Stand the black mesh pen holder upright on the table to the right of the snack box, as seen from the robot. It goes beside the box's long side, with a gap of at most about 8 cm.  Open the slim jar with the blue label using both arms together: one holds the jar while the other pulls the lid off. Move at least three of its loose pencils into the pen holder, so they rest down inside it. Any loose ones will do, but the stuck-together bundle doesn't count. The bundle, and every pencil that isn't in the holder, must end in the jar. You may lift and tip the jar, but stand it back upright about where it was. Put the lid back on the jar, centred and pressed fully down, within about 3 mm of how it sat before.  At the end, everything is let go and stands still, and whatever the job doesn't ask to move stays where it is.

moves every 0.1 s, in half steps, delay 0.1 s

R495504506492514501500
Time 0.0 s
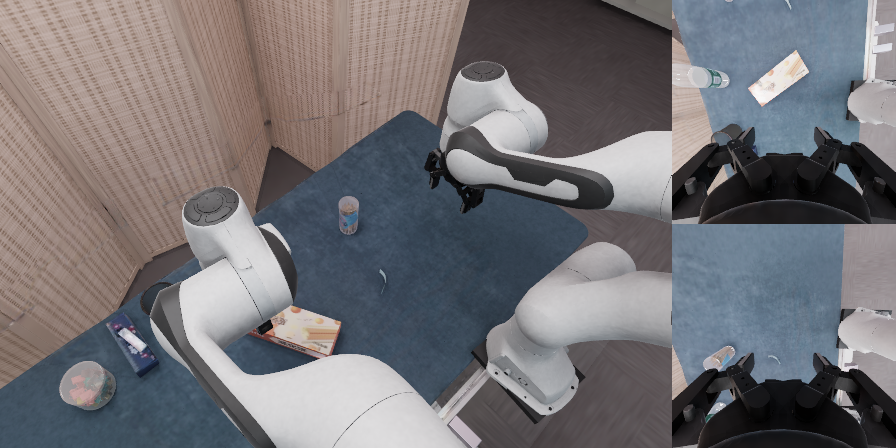C555 R569698404504600496563495422085e639610313 L467692332498600501560502420085e539610236

R491508511485528502500
R484512515476542503500
R481518521468548503500
R480520523463550502500
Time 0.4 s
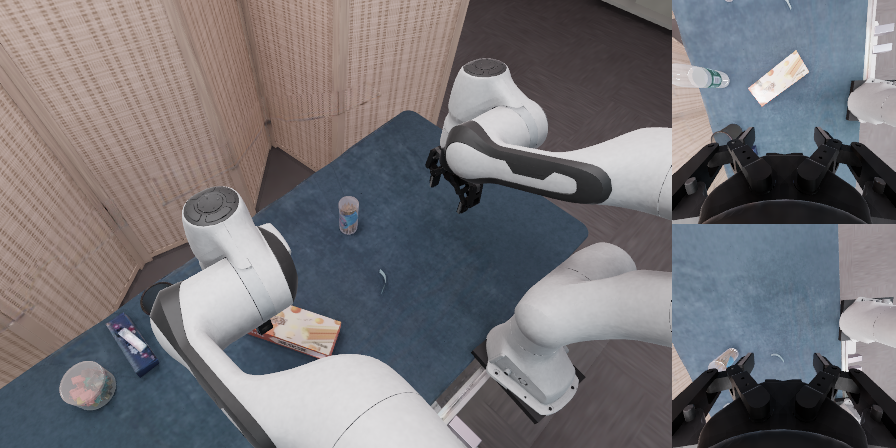C555 R568698404501600493553493415085e637609315 L467692332498600501560502420085e539610236

R479522527462550501500
R478522526462550498500
R477520523462550498500
R477520523463550497500
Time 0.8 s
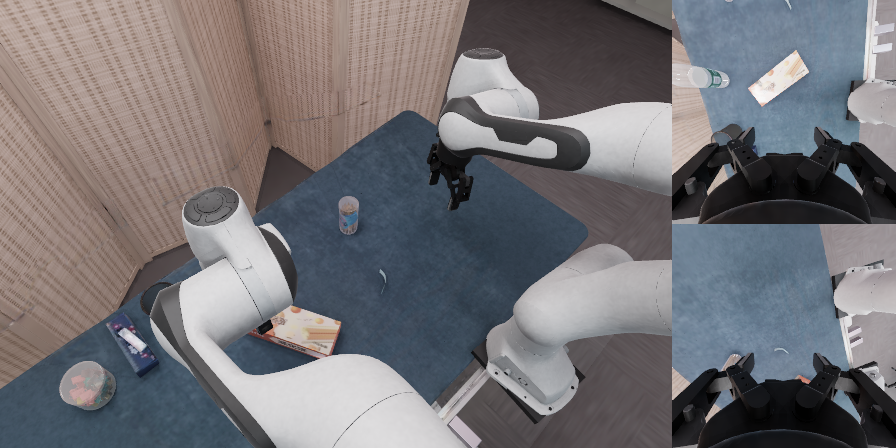C555 R566701407495598478531481407085e630605323 L467692332498600501560502420085e539610236

R477518523463550497500
R479518521463550497500
R479518521461550495500
R479520521461548495500
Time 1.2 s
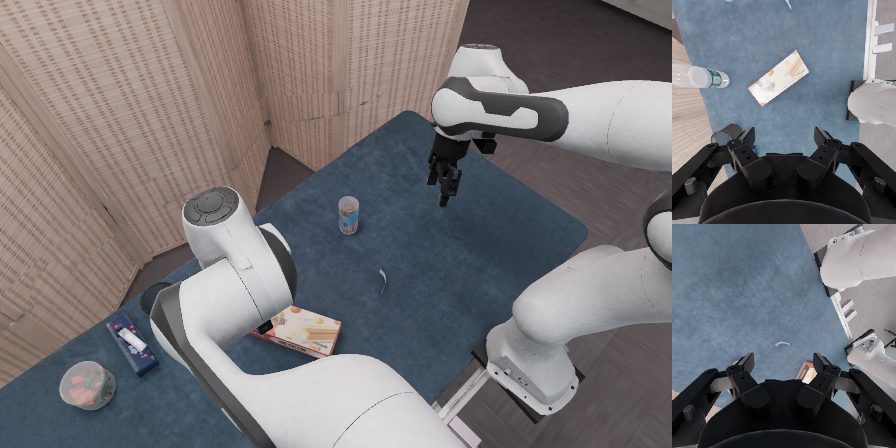C555 R563703410489593466507467406085e624603332 L467692332498600501560502420085e539610236

R477520523463548494500
R477522523463548494500
R477522523461548493500
R477522523461548493500
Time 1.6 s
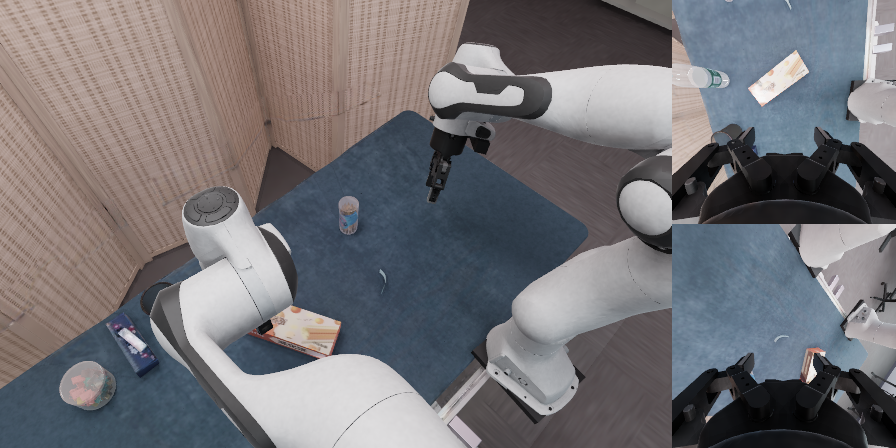C555 R561706413481588456484453413085e619602341 L467692332498600501560502420085e539610236

R479524524461548493500
R479524524461546493500
R479526524460546491500
R479526524460546491500
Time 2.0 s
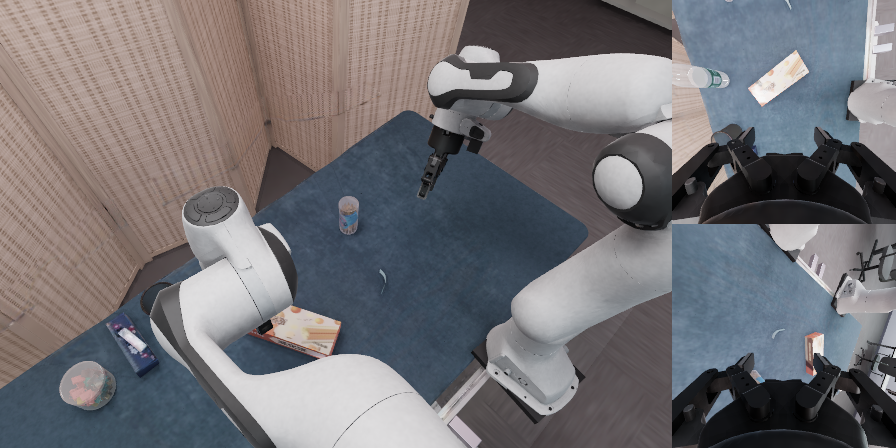C555 R558709415473581448463441428085e615603349 L467692332498600501560502420085e539610236

R478528526460546491500
R478528526460544491500
R479528524458544490500
R480530525458544490500
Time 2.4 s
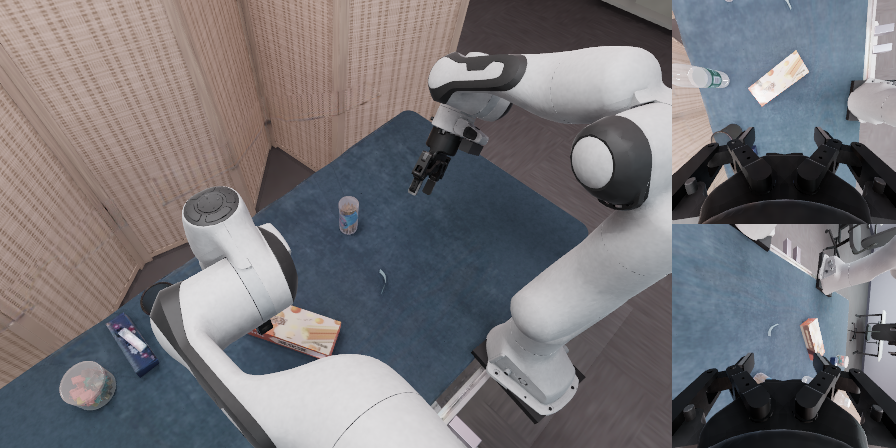C555 R555713418463573442446433449085e612604358 L467692332498600501560502420085e539610236

R479530527458544490500
R479532527458544490500
R479534527458544490500
R479534527458542490500
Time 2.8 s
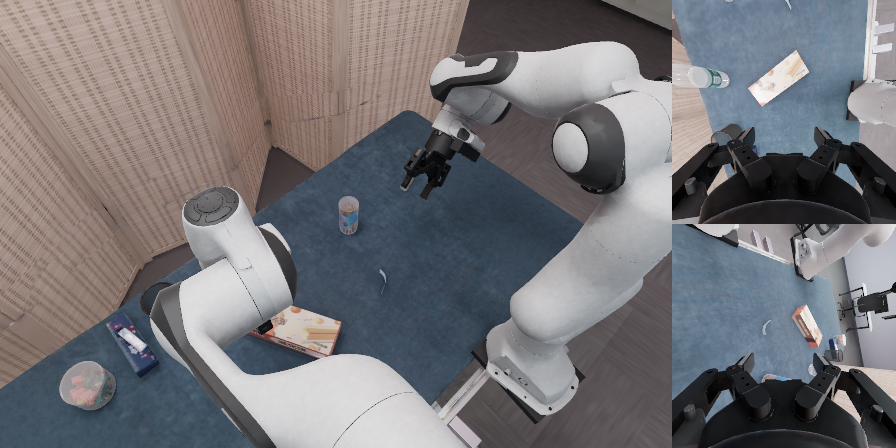C555 R553717421454565439433430476085e609606365 L467692332498600501560502420085e539610236

R479536527457542491500
R480534525460540491500 L475516507
R482534524460538491500 L451532513
R484528521466530494500 L443538514
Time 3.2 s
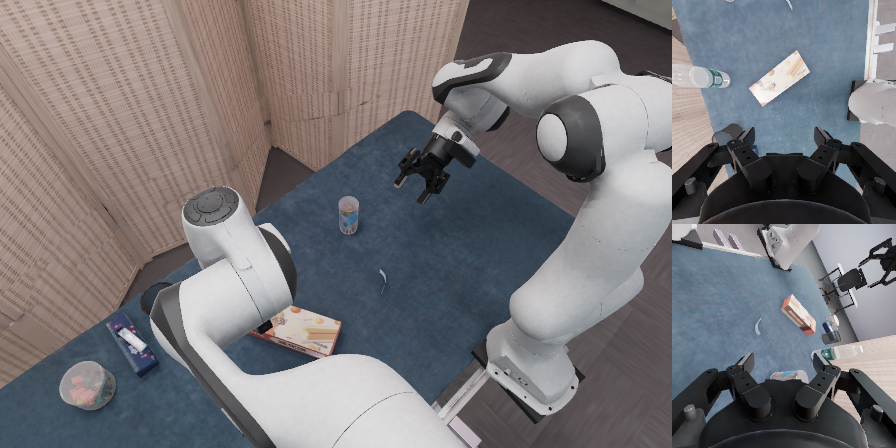C555 R550722424444557440427431503085e606609372 L466692333497600503560504420085e539610236

R484526521467528495500 L429552514
R485528524466530494500 L419560517494502498500
R486524522470526495500 L425552516494504498500
R486528522467528495500 L419552519493504496500
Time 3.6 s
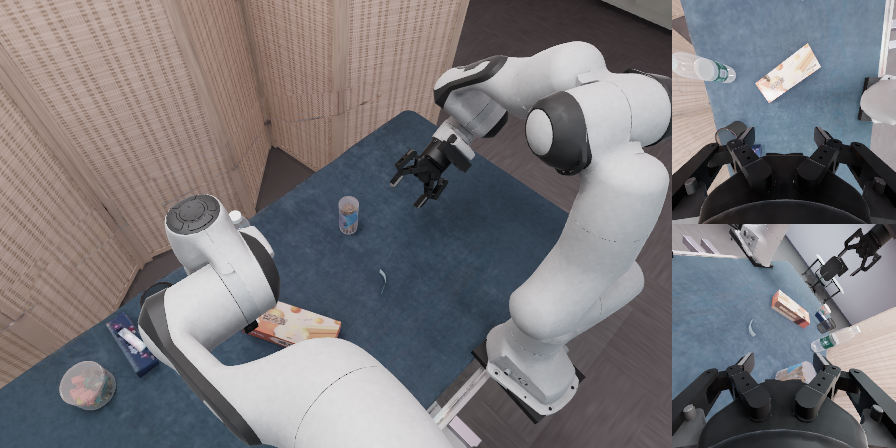C555 R548726426438551441426436523085e605612377 L458697335497600504561505421085e534607242

R486530522467530495500 L415552521491504498500
R487528521470526495500 L422546519493504499500
R487530521469526496500 L419550519493504499500
R485532524467530495500 L415554521494504498500
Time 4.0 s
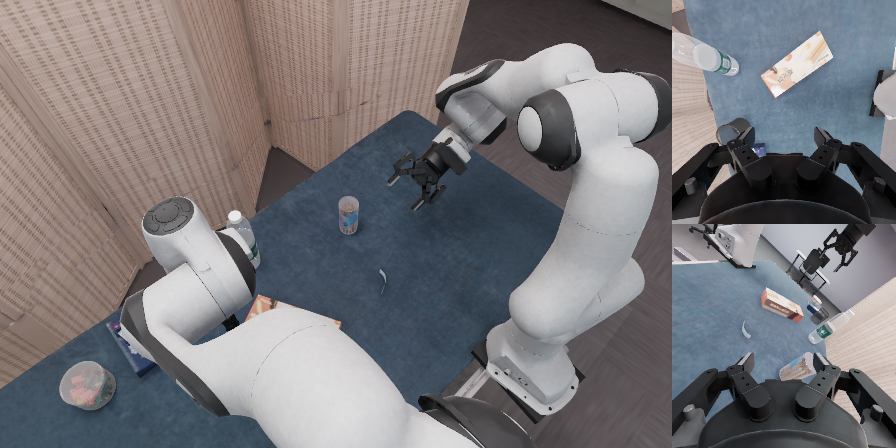C555 R546730428432546443428443540085e603615382 L449704338498600503561504421085e526603251

R486528522469526496500 L423548518496504499500
R487534523467526495500 L418550518496504499500
R486536525464528495500 L416554520496506499500
R487532523469526496500 L426548517496506499500
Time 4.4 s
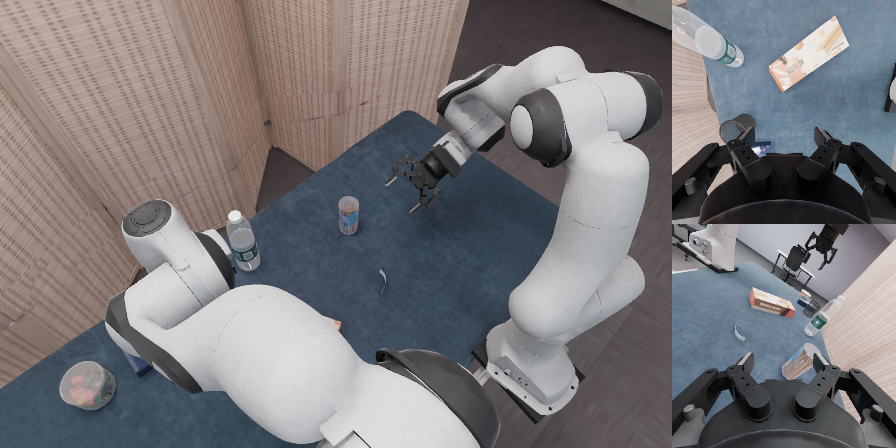C555 R544734430426541447433452557085e602617386 L439710340499600503561503421085e518601260

R487534523467526498500 L422552519494504498500
R486536522466528497500 L416556522494504498500
R487532521469526496500 L426550520
R486536522467526498500 L422554522
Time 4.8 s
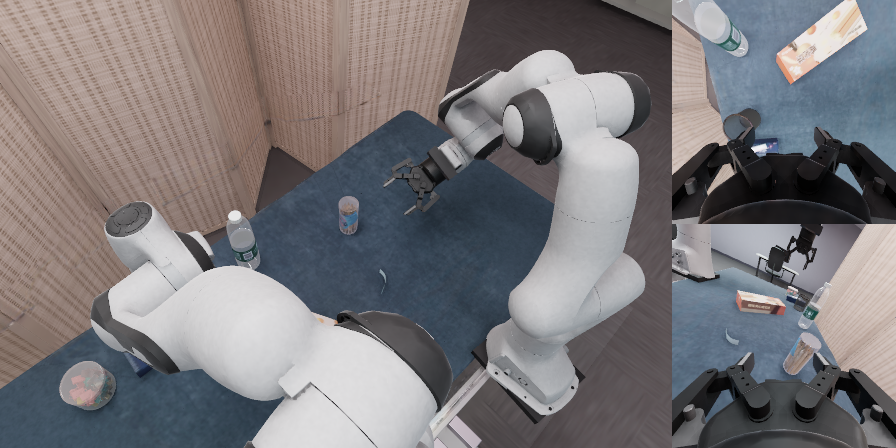C555 R543739432420537452440463571085e601620390 L429715343498600501561502421085e510602269

R486538525466528497500 L418558524
R487536523470526498500 L428550522
R487538523467526498500 L425554525
R485538524467526498500 L428552524
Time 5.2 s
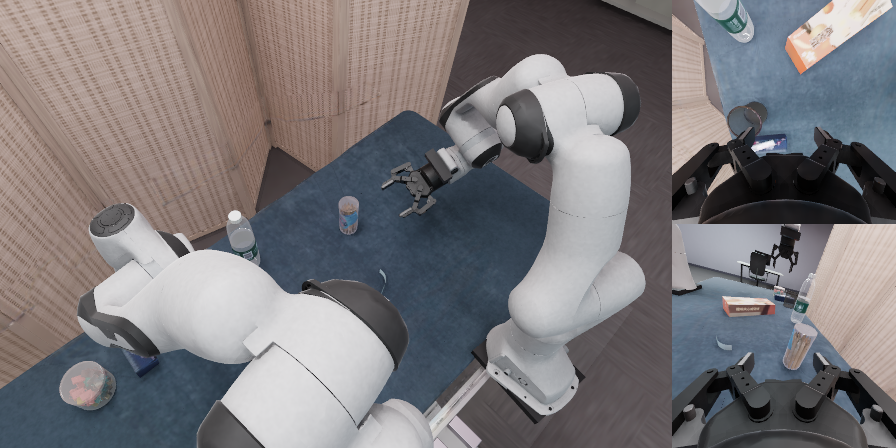C555 R541743434416533457449476583085e600623393 L419722345498600500560501420085e502604278

R485536524470524498500 L431550524
R488528519477518499500 L447540520
R490526518482516500500 L453536517
R490524518482514500500 L460532515
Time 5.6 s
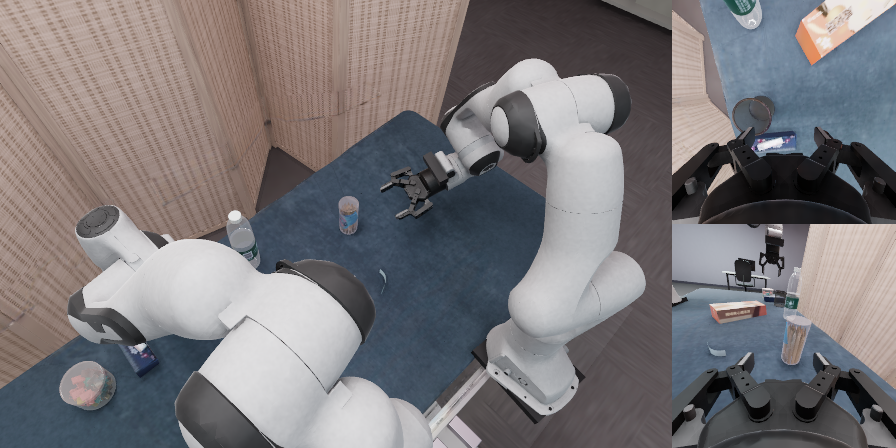C555 R540747436412530462457487590085e599626396 L411727347498600500560501420085e495607285

R490522518483514501500 L461528514
R490522518484514500500 L465528512
R490522515486512501500 L469526510
R490520515487510499500 L471526509
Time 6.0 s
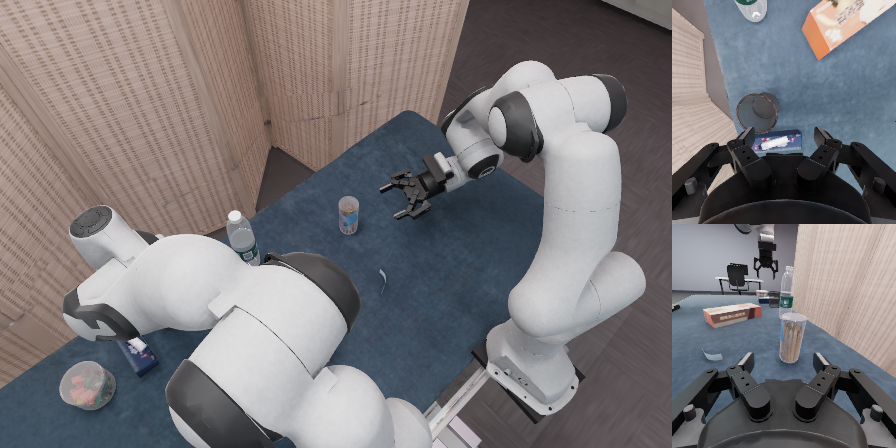C555 R539748437410528465462493592085e599628397 L407729349498600499560501420085e492609288

R491520513487510499500 L474524509
R491520516489510501500 L474524509
R492520515489510501500 L474524509
R494520513492508501500 L479520508
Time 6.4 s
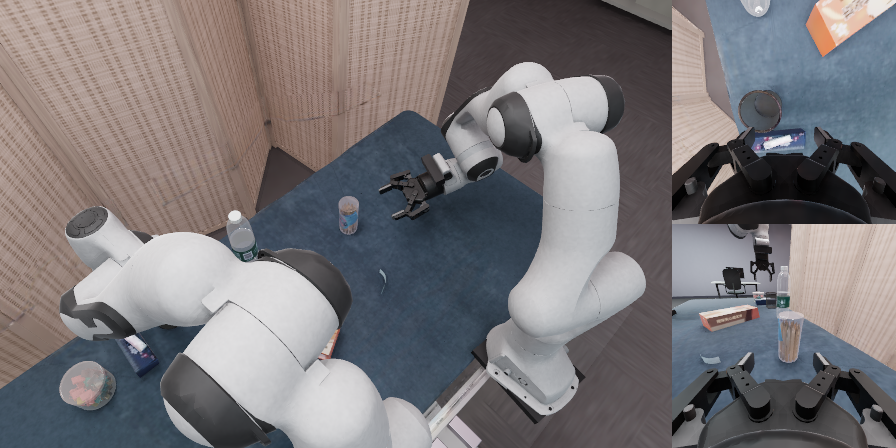C555 R538750437410527467465497594085e598629398 L404731349498600499560500420085e490610290

R494518513492508501500 L483518507
R495514512494506500500 L488516505
R495512512494506500500 L490514505
R495512512496504502500 L492512503
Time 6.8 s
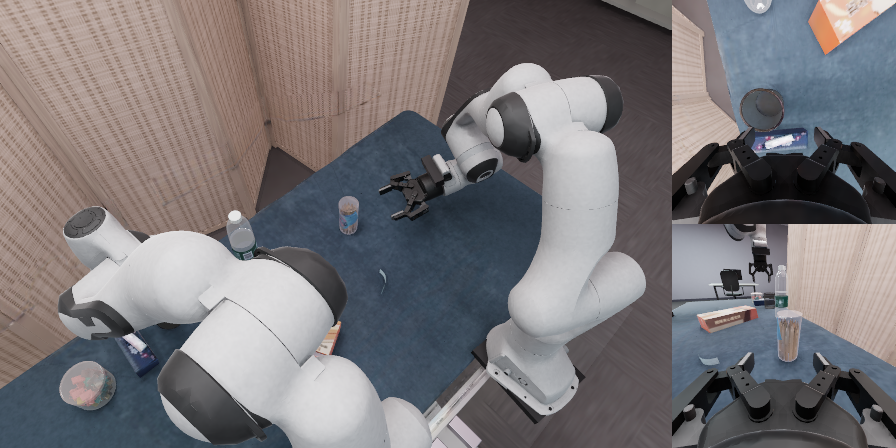C555 R538750437409527468466499594085e598629398 L403732350499600499560500420085e488611291

R495512512496504502500 L492512503
R496512510 L493508502
R496510507 L496506502
R499506504
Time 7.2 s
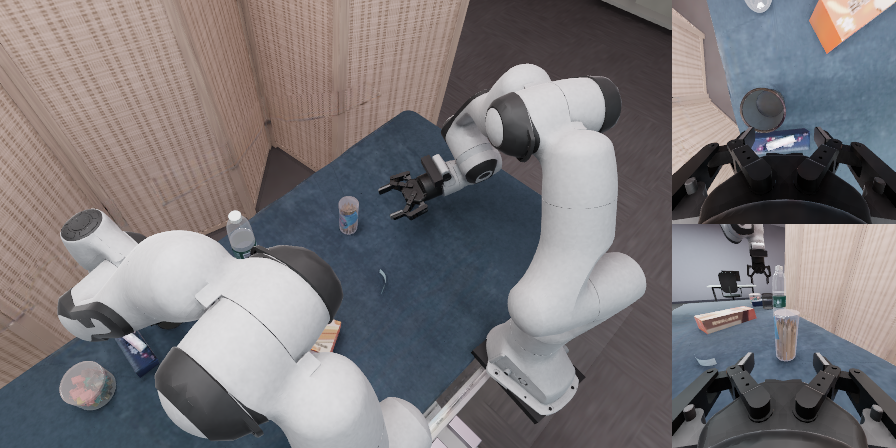C555 R538751438408526469468500595085e598630399 L402733350500600500560500420085e487612292

hold
L503496500
R500494500 L503496500
R500494497 L503496500
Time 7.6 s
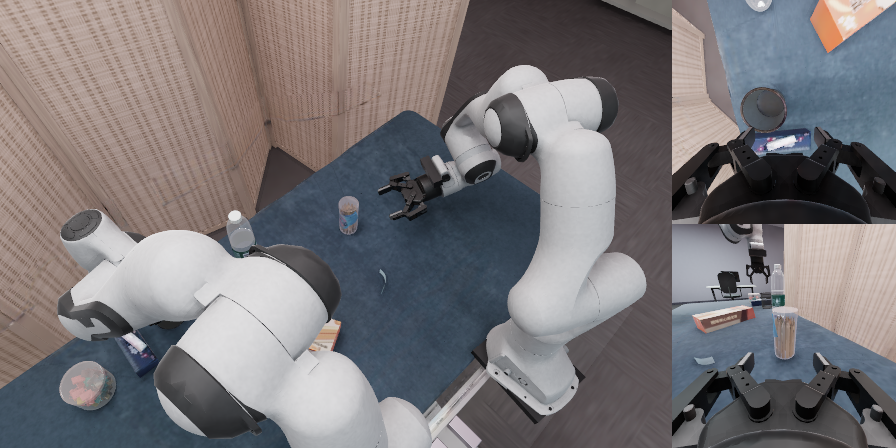C555 R538752439408526469468500595085e598631400 L401734350500600500560500420085e487612292

R500494497 L503498500
R500494497 L503498500
R500494497 L503498500
R500496497 L503498500
R500496497 L503498500
R500496497 L503498500
R472504489 L510518504498500499460
R446514482 L518540510498500499460
R435520477 L521552513498500499460
R423532469 L522572514500500500473
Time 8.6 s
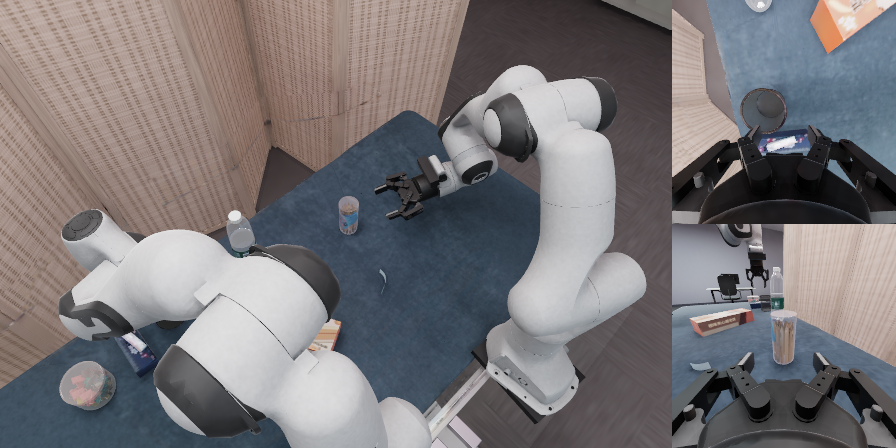C555 R534751438408523469468500595085e597632400 L402735351500600500559500419059e486613293

R419542468501500493500 L519582512500498500489
R427546471501500493500 L516578509
R426548472501500493500 L512572505
R425548474 L507562504
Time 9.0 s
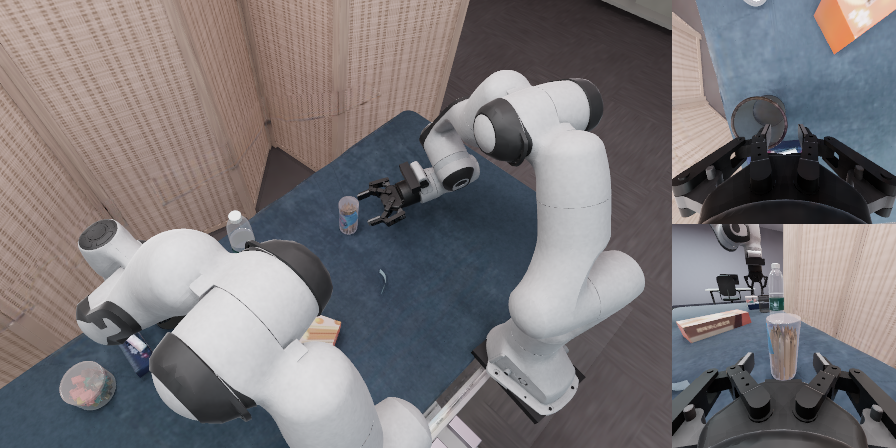C555 R521754434408524469468501595085e593633399 L404745352500600500559500420040e484615296

R447540485 L507542504
R463536491 L506532502
R477532499 L506526502
R488528505505500497483 L506518502
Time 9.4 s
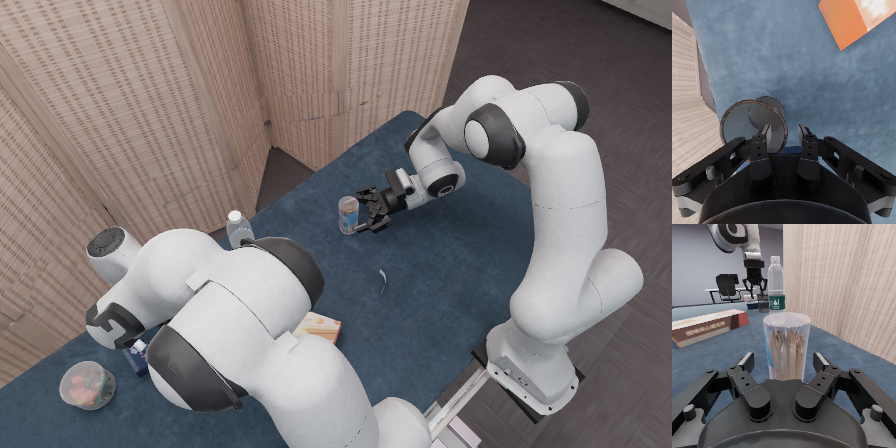C555 R513757430408524469468502595085e589634399 L404751352500600500560500420040e481618299

R495524506505500497483 L506516502
R496524505505500497484 L506514502
R496524505 L506512502
R496524505 L506512502
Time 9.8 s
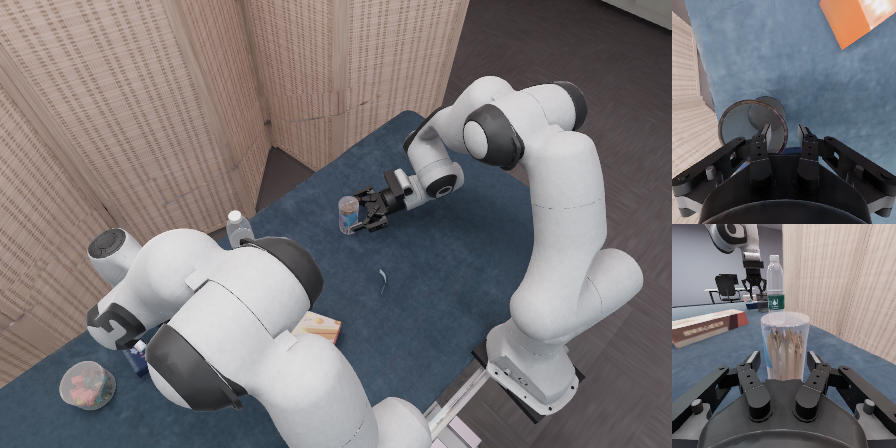C555 R512757430408524469469502595068e589635399 L404751352500600500560500420040e481618299

R497524503 L506512502
R496520502 L506510502
R496516499 L504508501
R497508500 L503504500
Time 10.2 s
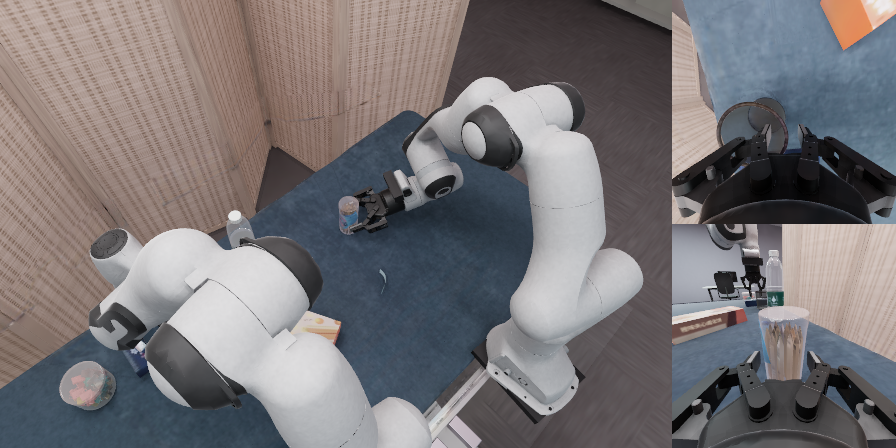C555 R512759431408525470469501595068e588636400 L405753353500600500560500420040e481618300

hold
R502498501500500500460 L500498500500500500460
R503496503500500500460 L500496500500500500460
R503496500500500500460 L500496500500500500462
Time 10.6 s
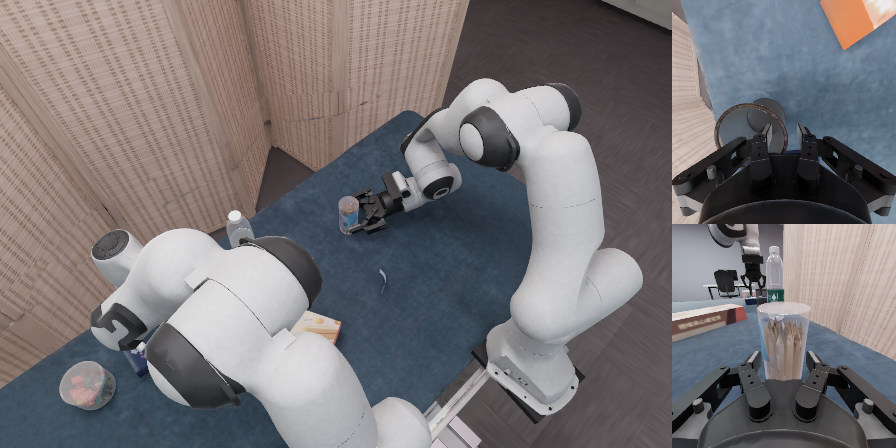C555 R511760431408526469468500595059e587636400 L405753353500600500560500420030e481619300

R503498500500500500460 L500496500500500500478
R503496500500500500460 L500496500500500500494
R503496500500500500460 L501498498498500499495
R503498500 L501498498498500499495
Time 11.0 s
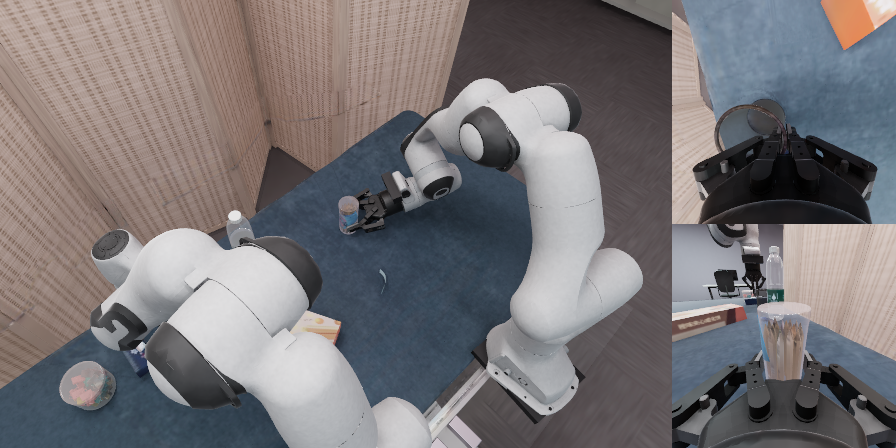C555 R511760431408526469468500595051e587636400 L405753353500600500560500420005e481618300

R503496500 L501498498498500499495
R503496500
R503496500
R503496500
R503496500
R503498500 L501468498
L501442498
L500422500
R500498497 L496430502
R500498497 L494434498
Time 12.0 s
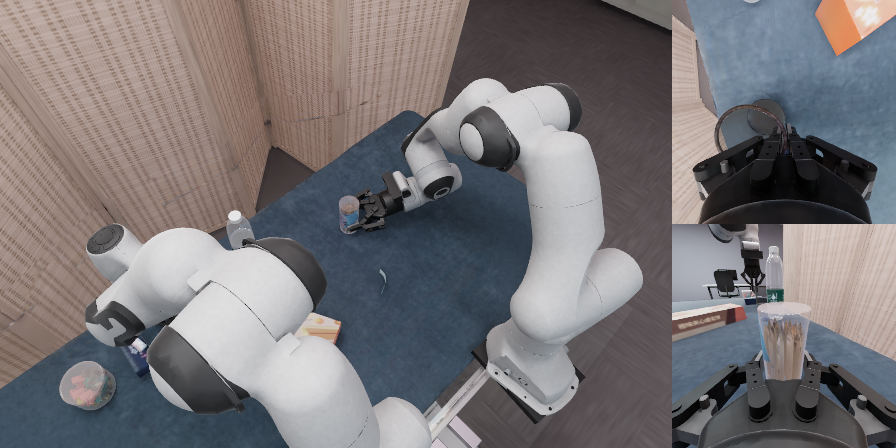C555 R512760431408526470469500595051e587636400 L406748353502600500560499420005e482617298

R500498497 L494446495
R500498497 L494454495
R500498497 L494460495
R500496497 L494464495
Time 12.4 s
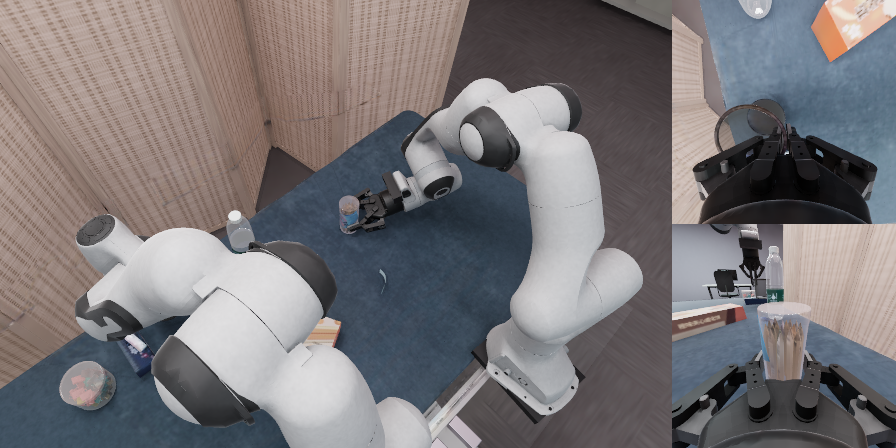C555 R512760431408526470469500595051e587636400 L406740354502600501560500420005e485614295

R500498497 L491468495496500505495
R500498497 L491470495496500505495
R500498497 L491470495498500506495
R500498497 L491470495498500506495
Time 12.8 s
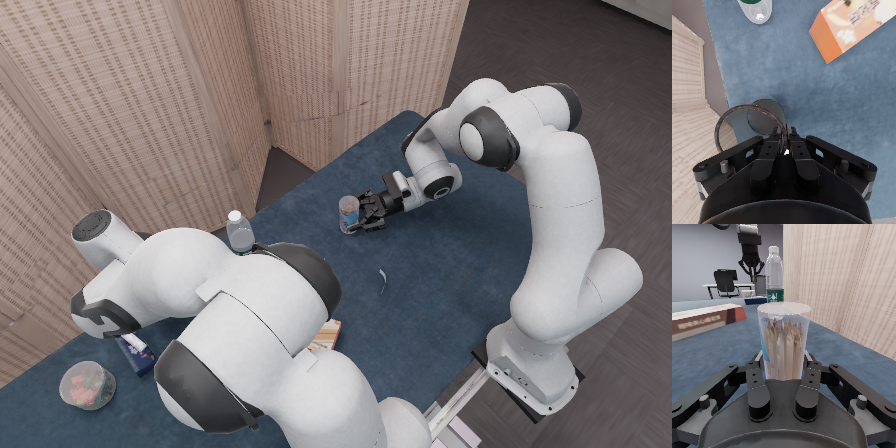C555 R512760431408526470469500595051e587636400 L406737354503600501560500420005e487612293

R500498497 L491474495496500505495
R500498497 L492478493496500505495
R500498497 L492484493496500505495
R500498497 L491488495496500505495
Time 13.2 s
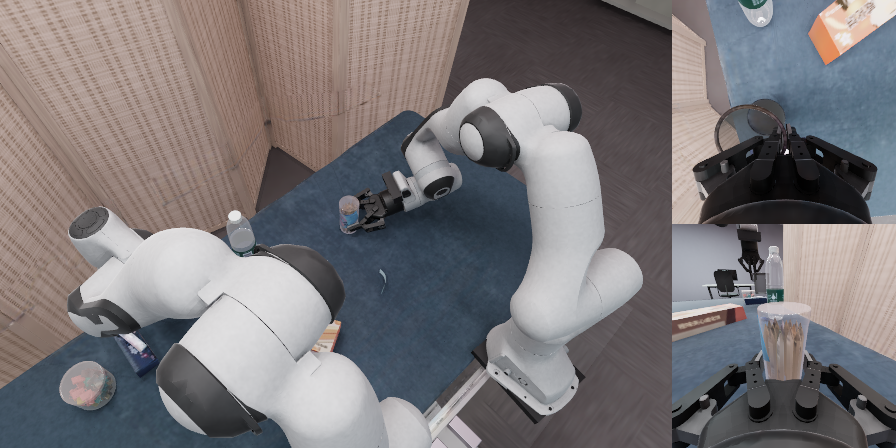C555 R512760431408526470469500595051e587636400 L406734354502600502559500420005e488612292

R500498497 L491490495495500506495
R500498497 L491490495495500506495
L493490496
L496492499
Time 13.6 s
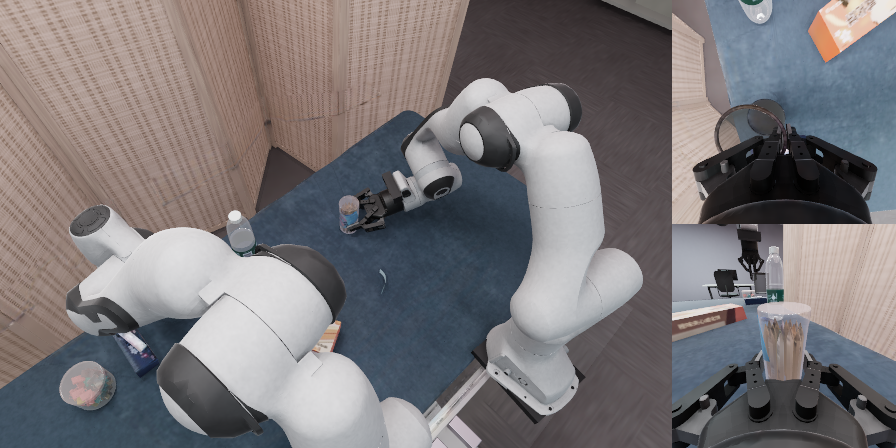C555 R512760431408526470469500595051e587636400 L405734353501600500559500420005e488612292

L497496497
hold
hold
hold
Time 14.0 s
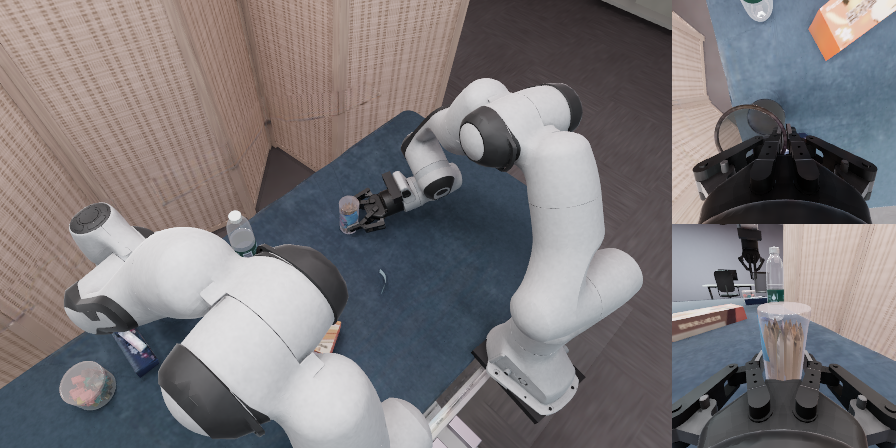C555 R512760431408526470468500595051e587636400 L405733353500600500559500420005e488611292

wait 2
L532502506
L560502510
L587500516
L577498509
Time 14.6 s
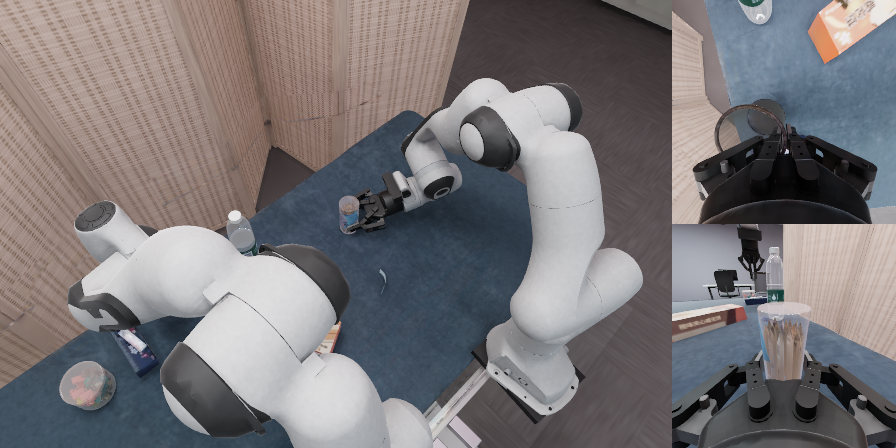C555 R512760431408526470468500595051e587636400 L408733354500600499560499420005e489611292

L583496509
L584496505
L593498507
L573498505
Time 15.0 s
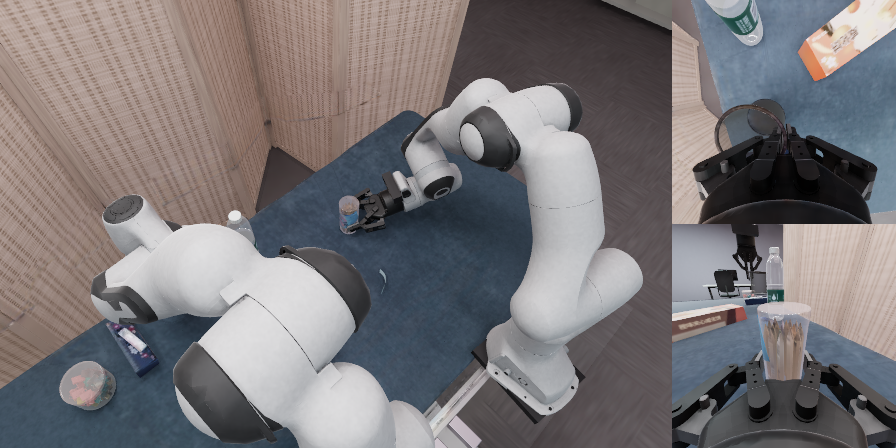C555 R512760431408526470468500595051e587636400 L420733356501600498560497420005e494608290

L577498506
L580498506506500502495
L591498508506500502495
L571500507
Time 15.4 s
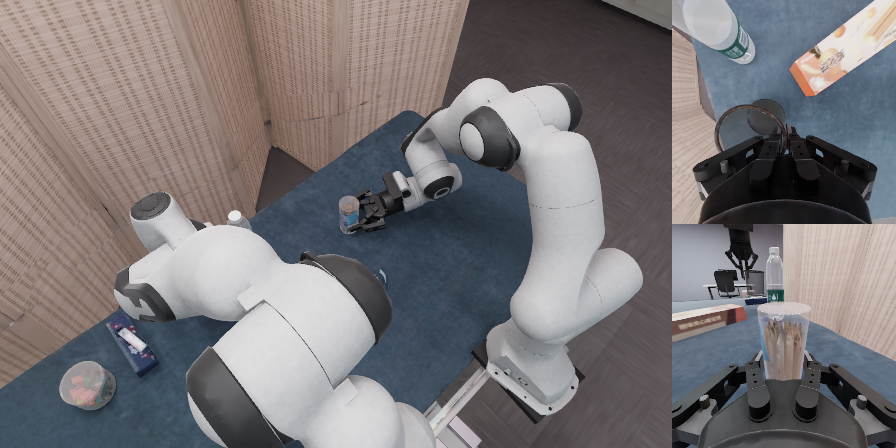C555 R512760431408526470468500595051e587636400 L431733358502600498560497420005e499606287

L576498508505500504495
L578498508505500504495
L590498510
L570498505505500504495
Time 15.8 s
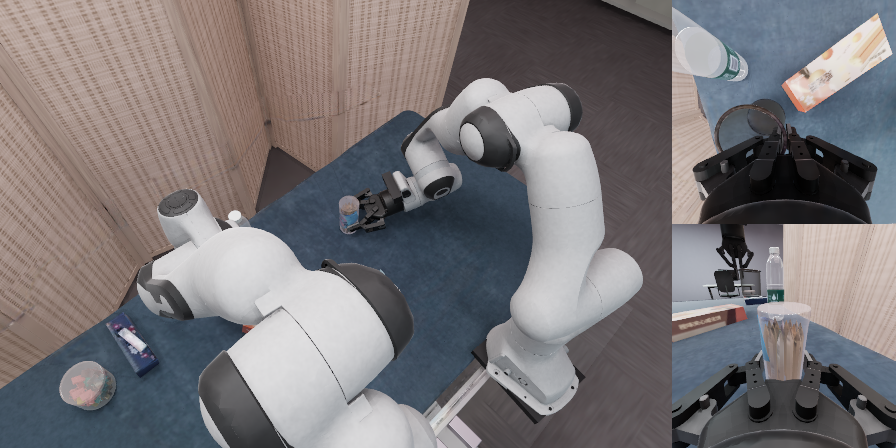C555 R512760431408526470468500595051e587636400 L443733360502600498560497420005e503605284

L574498507506500502495
L576498508506500502495
L587498510506500502495
L570498508506500502495
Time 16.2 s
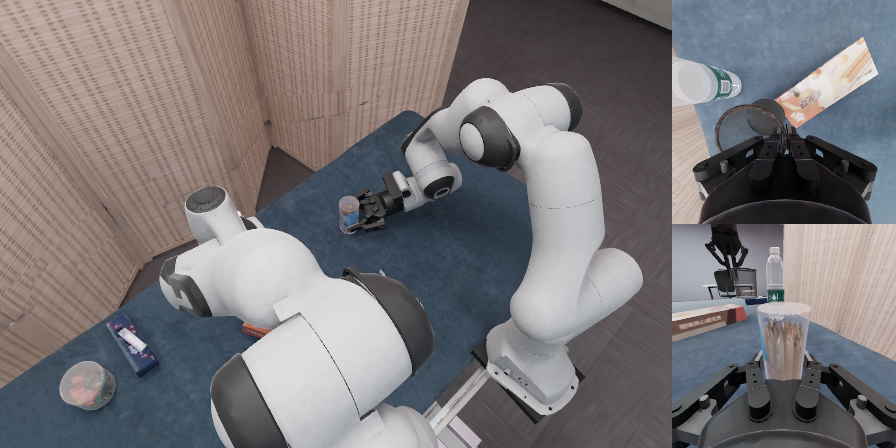C555 R512760431408526469468500595051e587636400 L454732362502600497560497420005e507604281

L574498509506500502495
L578498508506500502495
L587498510506500502495
L568498507506500502495
